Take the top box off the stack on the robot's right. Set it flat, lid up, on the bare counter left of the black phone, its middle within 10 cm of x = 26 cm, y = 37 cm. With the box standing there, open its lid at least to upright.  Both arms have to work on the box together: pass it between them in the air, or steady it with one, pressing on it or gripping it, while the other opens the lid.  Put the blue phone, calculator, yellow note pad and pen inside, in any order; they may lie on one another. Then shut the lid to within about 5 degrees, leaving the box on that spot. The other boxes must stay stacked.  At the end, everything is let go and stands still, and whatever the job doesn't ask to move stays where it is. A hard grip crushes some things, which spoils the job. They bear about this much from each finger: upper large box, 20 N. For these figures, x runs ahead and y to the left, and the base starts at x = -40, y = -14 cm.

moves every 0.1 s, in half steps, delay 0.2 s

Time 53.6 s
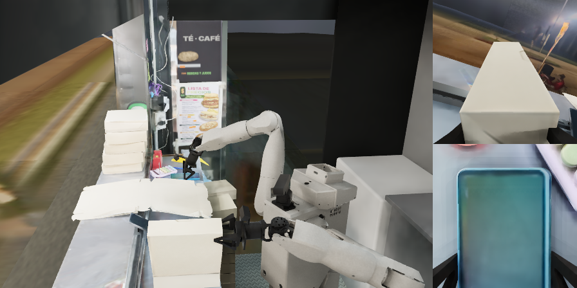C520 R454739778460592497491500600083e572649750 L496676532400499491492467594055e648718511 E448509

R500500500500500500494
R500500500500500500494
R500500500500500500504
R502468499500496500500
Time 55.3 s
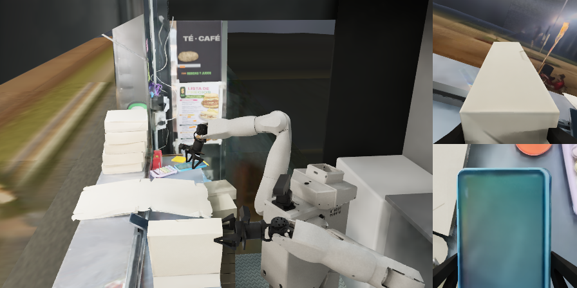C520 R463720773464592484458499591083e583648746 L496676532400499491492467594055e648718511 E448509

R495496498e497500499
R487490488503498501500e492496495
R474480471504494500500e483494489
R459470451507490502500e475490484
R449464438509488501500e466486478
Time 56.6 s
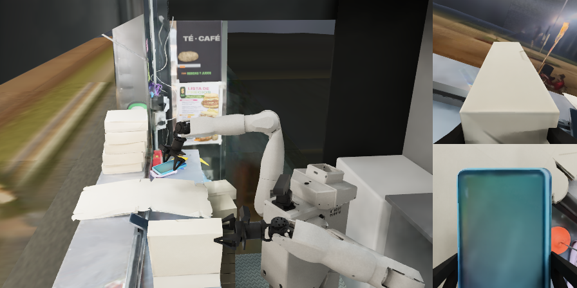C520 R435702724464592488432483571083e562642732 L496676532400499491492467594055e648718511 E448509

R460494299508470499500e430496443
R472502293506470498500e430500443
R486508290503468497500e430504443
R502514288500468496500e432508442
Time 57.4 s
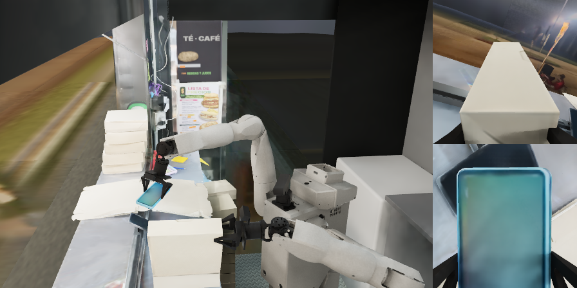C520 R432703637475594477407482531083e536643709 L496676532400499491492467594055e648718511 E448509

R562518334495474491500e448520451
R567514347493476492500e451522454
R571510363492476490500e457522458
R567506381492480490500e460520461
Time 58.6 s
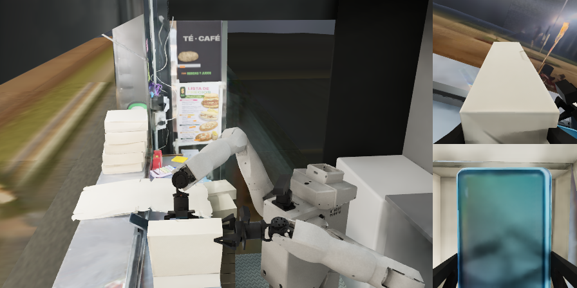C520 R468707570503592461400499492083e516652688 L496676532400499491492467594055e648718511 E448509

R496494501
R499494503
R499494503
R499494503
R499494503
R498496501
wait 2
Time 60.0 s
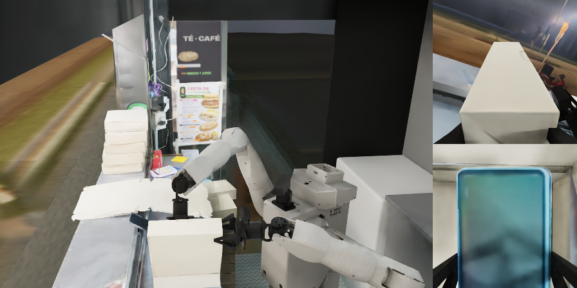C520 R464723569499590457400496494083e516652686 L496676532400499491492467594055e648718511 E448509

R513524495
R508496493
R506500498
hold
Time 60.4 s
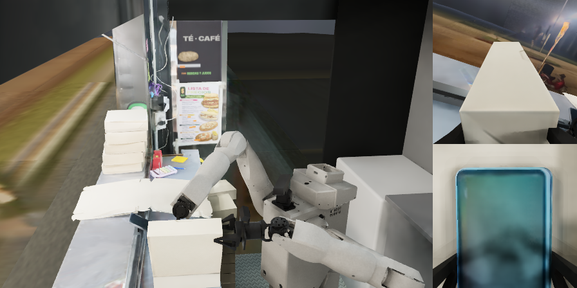C520 R467739570503592460400500493084e515654682 L496676532400500491491467594055e648717511 E448509

hold
hold
R502502499501498502514 L500500500500500500518
R502500499500498500507 L500500500500500500518
R502500499500498500506 L501500502500500500511
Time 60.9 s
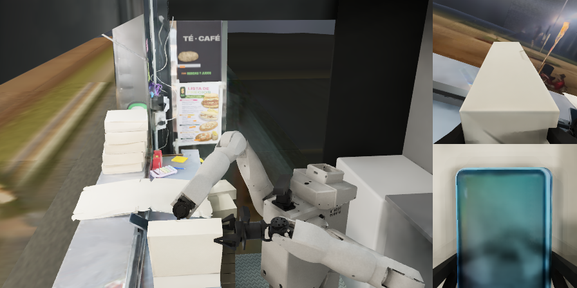C520 R467738570503592460400500493086e515654682 L496676532400500491491467594066e648717511 E448509

hold
R501506502
R501506502
hold
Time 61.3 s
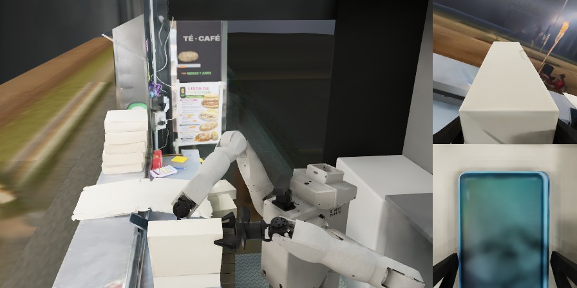C520 R467738570503591460400499492089e515653683 L496676532400500491492467594071e648717511 E448509

hold
R500472500
R502440499
R497428499
R501422504
R507426512
R507438512
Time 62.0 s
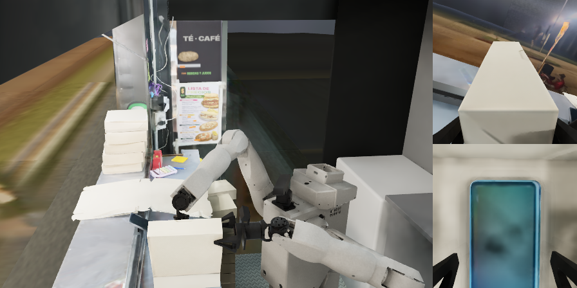C520 R468726570504591459400500492089e518652684 L496676532400500491492467594071e648717511 E448509

R512440521e542478514
R519440534e551474522
R518442536
R527444533
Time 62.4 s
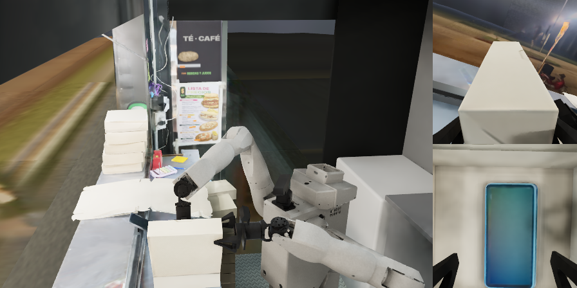C520 R469715575503591460400500492089e524648688 L496676532400500491492467594071e648717511 E448509

R527446539
R524450542e556478524
R524448542e561478520
R525444540
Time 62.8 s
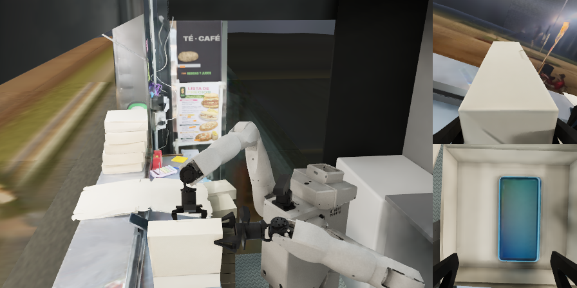C520 R475704582504591459400501492089e532644694 L496676532400500491492467594071e648717511 E448509

R535446530
R527448537
R524450542e558486517
R521452539e562488511
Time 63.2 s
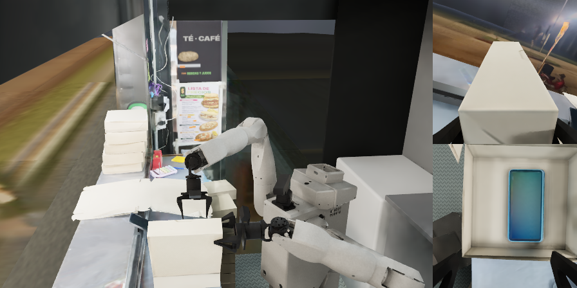C520 R480693589503591459400499491089e542641699 L496676532400500491492467594071e648717511 E448509

R513468523
R523474511
R514478516
R509480518e530496500
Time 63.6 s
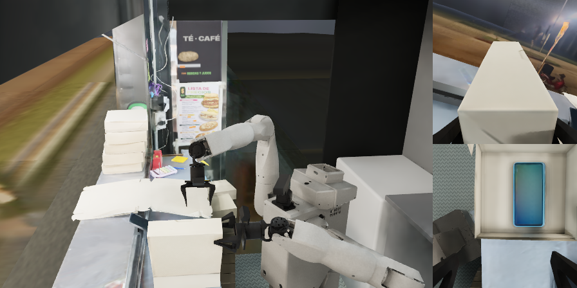C520 R484685595503591459400499492089e550639702 L496676532400500491492467594071e647717511 E448509

R508482516e532496494
R506484511
R514486503
R507490506
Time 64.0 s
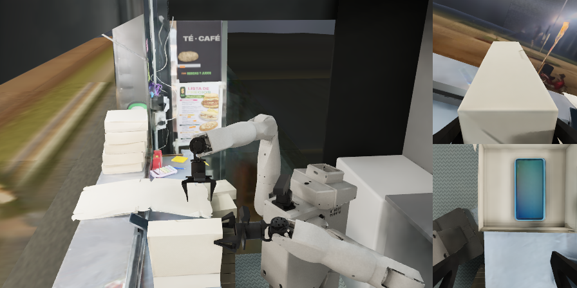C520 R484683599503591460400500493089e553638702 L496676532400500491492467594071e647717511 E448509

R507488508
R505488509
R505490509e518498497
R502496506e515498494
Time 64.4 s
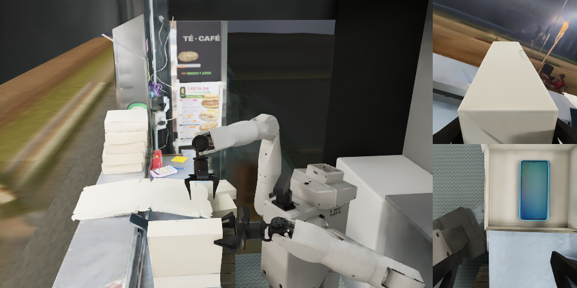C520 R486681600503591460400500492089e556638703 L496676532400500491492467594071e647717511 E448509

hold
R505500496
hold
hold
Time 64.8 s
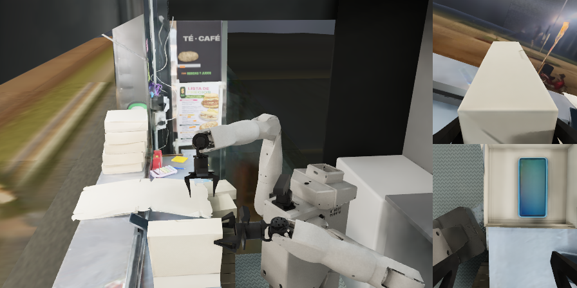C520 R486680601502592460400499493089e557638703 L496676532400500491492467594071e647717511 E448509

R495498504e500500500
R477492519499502503500e498500507
R453482541498506505500e495500517
R428470569495508510500e491502529
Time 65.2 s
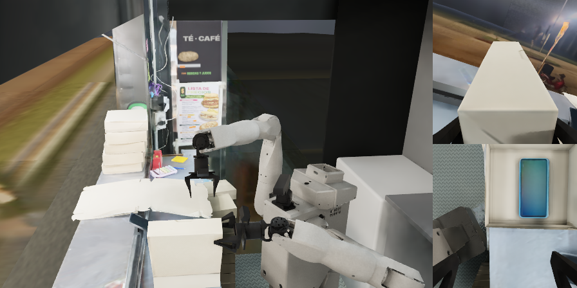C520 R485680602503591460400500492089e557638704 L496676532400500491492467594071e647717511 E448509

R410462595494508513500e490502542
R397458619494510513500e486504550
R389458644494514513500e484506555
R385464666497514514500e484508561
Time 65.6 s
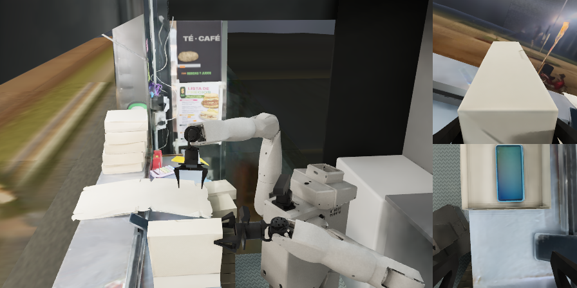C520 R468674619493590458400491498089e555638709 L496676532400500491492467594071e647717511 E448509

R386470692499516513500e484510566
R389478714500516513500e483514570
R400492736504518511500e485516574
R414506752507518508500e485520576
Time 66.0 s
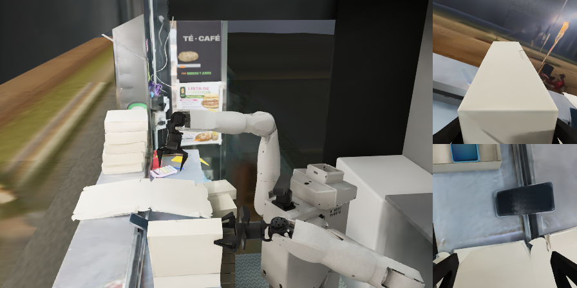C520 R444669657479589459402481509089e553640721 L496676532400500491492467594071e647717511 E448509

R431522762508518505500e487522575
R450538768509520501500e487524575
R472552771512520498500e489528574
R494564767514518493500e490530572
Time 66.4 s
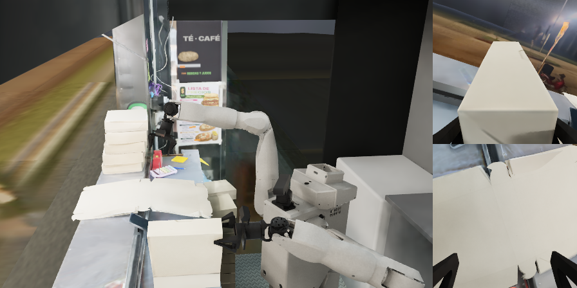C520 R428674718470591471405476522089e550645737 L496676532400500491492467594071e647717511 E448509

R517572758515516488500e491530567
R534578746514514486500e492532565
R548584727513514484500e495532562
R562584707513512482500e496532557
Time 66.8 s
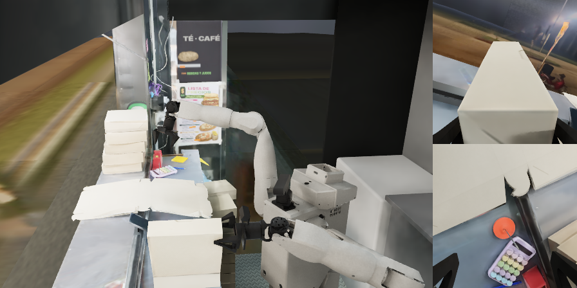C520 R431687765475595484407480529089e549650748 L496676532400500491492467594071e647717511 E448509

R573580684512510481500e497530550
R575572662511508479500e497528544
R572564637509508479500e497526537
R564554610507506485500e497522531
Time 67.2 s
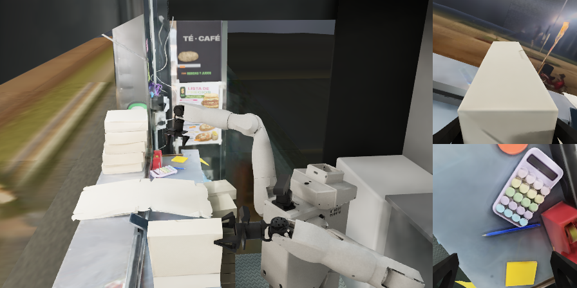C520 R448704809490599496407492536089e548656759 L496676532400500491492467594071e647717511 E448509

R555546586505504485500e498518524
R542532561504504488500e498514518
R524518536502502495500e500508511
R509508514e501504504
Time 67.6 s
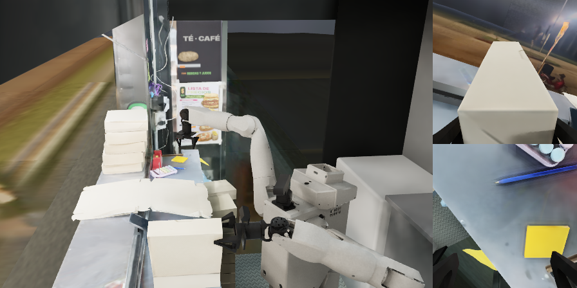C520 R458712824499600500408499539089e547658763 L496676532400500491492467594071e647717511 E448509

R504502505
R501500502
hold
hold
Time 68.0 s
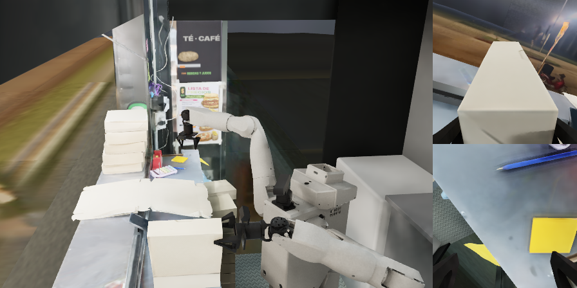C520 R459713826499600500408499539089e547660765 L496676532400500491492467594071e647717511 E448509

R491508510e491506503
R471528530502500506500e470516511
R446556556504502511500e446530520
R435586573502502512500e427544527
R436596575503500509500e421552529
R450584567505502507500e432548525
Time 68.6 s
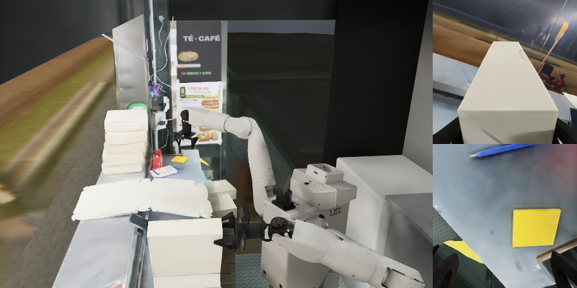C520 R450719836490599504409489539089e541663767 L496676532400500491492467594071e647717511 E448509

R467554544504502505500e457534516
R487520518e481514505
R495498504
R498492501
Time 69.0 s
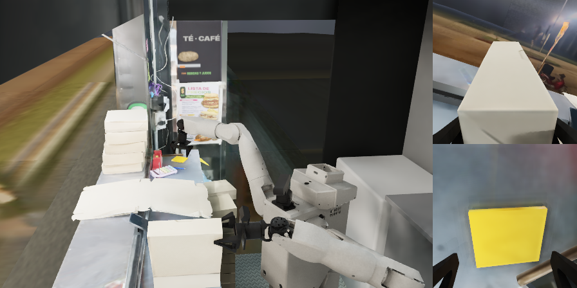C520 R444733846488599506409486540089e531670771 L496676532400500491492467594071e648717511 E448509

hold
hold
hold
R497520499
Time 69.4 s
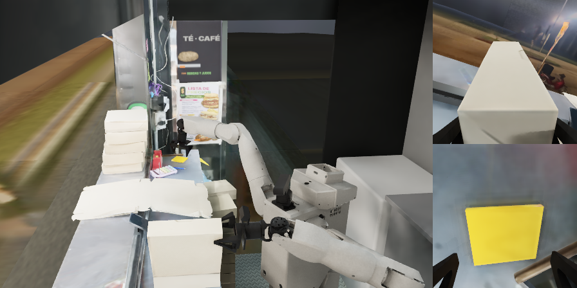C520 R443732846487599506409485540089e531670770 L496676532400500491492467594071e648717511 E448509

R497536499
R500542500
R502532499
R503524501
R500520500
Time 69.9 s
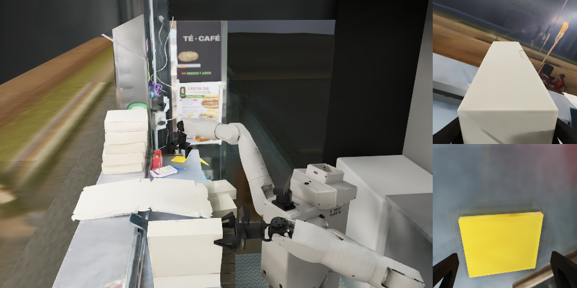C520 R442736845485599506409484539089e531670771 L496676532400500491492467594071e648717511 E448509

R499514503
R497506503
R493506505
R488504507
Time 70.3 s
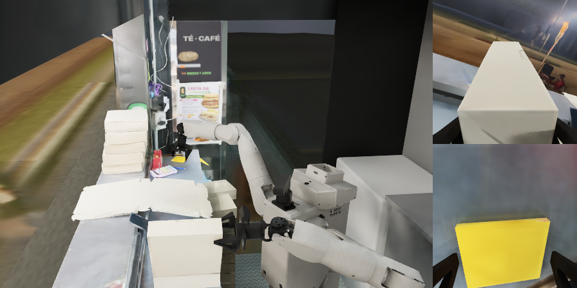C520 R442739845485599506409484539089e530671771 L496676532400500491492467594071e648717511 E448509

R489504506
R494508502497498491500
R501512502491498482500
R497514503491500482500
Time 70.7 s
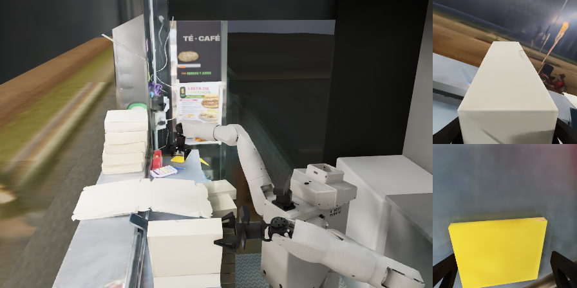C520 R441738846488599505409487539089e527674773 L496676532400500491492467594071e648717511 E448509

R499520503494502483500
R501514502497500491500
R498506501
hold
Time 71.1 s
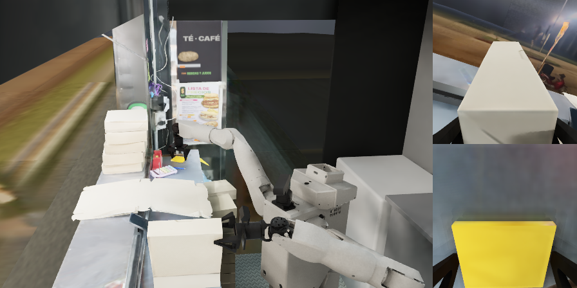C520 R441741847500600500408500539089e523679775 L496676532400500491492467594071e648717511 E448509

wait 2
R498500501500500500494
R498500501500500500494
R500502500500500500488
R500502500500500500488
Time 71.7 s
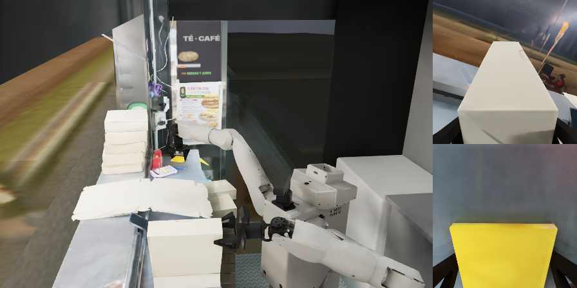C520 R441741847499600501408499539083e522680775 L496676532400500491492467594071e648717511 E448509

R500500500500500500488
R500500500500500500494
R500502500500500500494
R500502500500500500494
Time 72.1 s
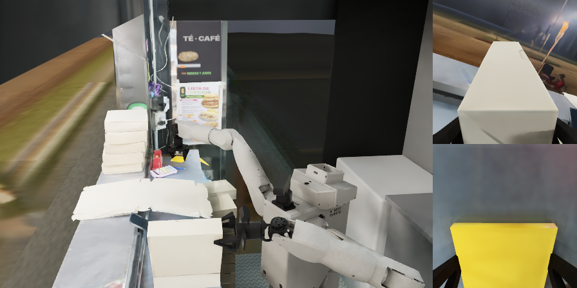C520 R441741847499600501408499539081e522680775 L496676532400500491492467594071e648717511 E448509

R500500500500500500504
R506462493
R513424484500496500500
R530406465500486500500
R540396453503480503500
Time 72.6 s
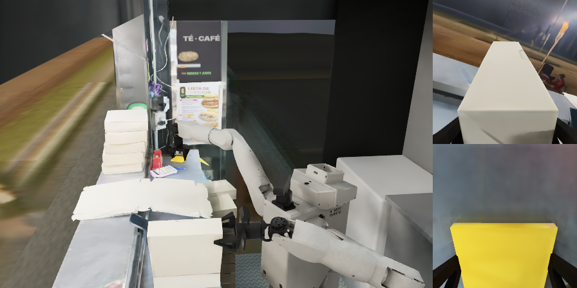C520 R442738845501600499408502538081e524677773 L496676532400500491492467594071e648717511 E448509

R554404439503478503500
R558416438503478501500
R559422435500478500500
R560422437500478500500e564436442
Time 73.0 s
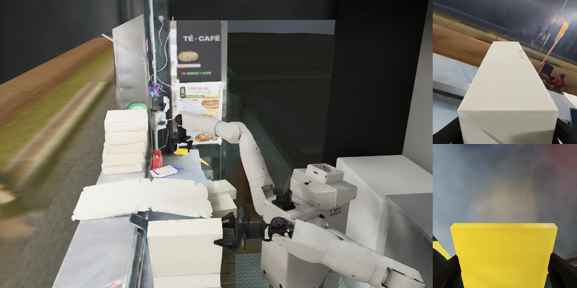C520 R450720834499600500403499523081e534665766 L496676532400500491492467594071e647717511 E448509

R560422437500478500500e566442441
R560418437503478501500
R534448460503486501500
R519478489
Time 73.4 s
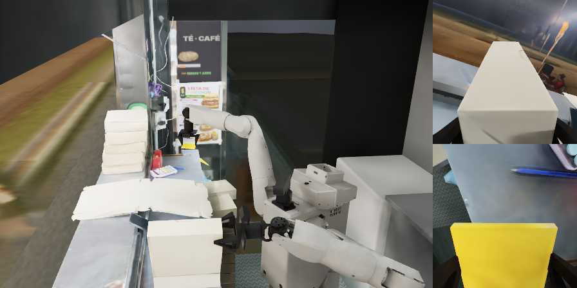C520 R461706822499600499400499507081e545655758 L496676532400500491492467594071e647717511 E448509

R506504504
R503512501
R502506499
hold
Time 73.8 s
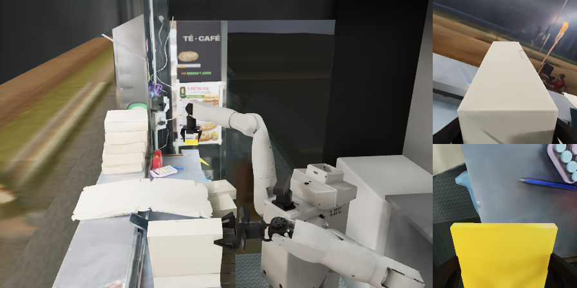C520 R463703820497600500400497506081e550652755 L496676532400500491492467594071e647717511 E448509

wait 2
R499498496e499500498
R489492487502498499500e496498495
R476486475503494501500e490496491
R458480456503490503500e486494484
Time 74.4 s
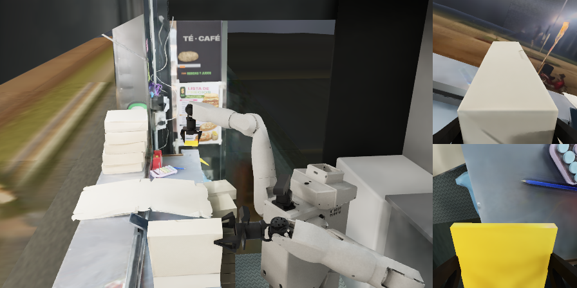C520 R463703820499600500400499505081e549652754 L496676532400500491492467594071e647717511 E448509

R446474441505486502500e482492479
R436470426505484502500e478492474
R429470411507482502500e474490469
R424468398507480502500e469490462
